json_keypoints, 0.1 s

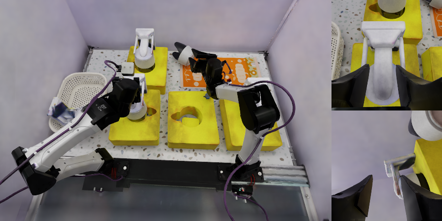R 527 -84 198, 96 23 -14, -18 17 -97, 48. L 272 187 252, 91 5 -42, 4 -100 -3, 45. Camera -165 18 893, 47 3 -88, 4 -100 -1
{"right": {"points": [411.3, -111.7, 214.7, 533.0, -90.1, 231.6, 520.9, -78.5, 165.3]}, "left": {"points": [162.9, 181.4, 302.6, 272.8, 154.9, 251.2, 270.3, 219.5, 253.0]}}

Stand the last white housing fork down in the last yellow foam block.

{"right": {"points": [446.1, -132.3, 213.6, 568.1, -116.7, 234.8, 558.1, -100.2, 168.9]}, "left": {"points": [162.9, 181.5, 302.6, 272.9, 154.6, 251.2, 270.2, 220.2, 253.1]}}
